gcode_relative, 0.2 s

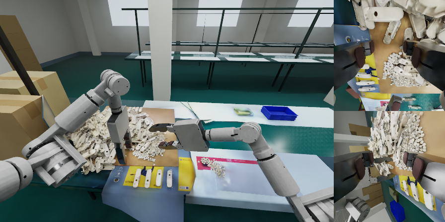R 609 56 120, 43 78 -46, -24 -40 -89, 101. L 574 231 23, -4 0 -100, 100 -7 -4, 101. Base. Camera 57 -1 662, 83 0 -55, 0 -100 0

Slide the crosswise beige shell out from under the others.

T1 G91 G1 X0.0 Y0.0 Z0.0 A0.0 B0.0 C0.0 S101.0
T2 G91 G1 X-1.7 Y1.0 Z0.1 A0.0 B0.0 C-0.3 S100.7
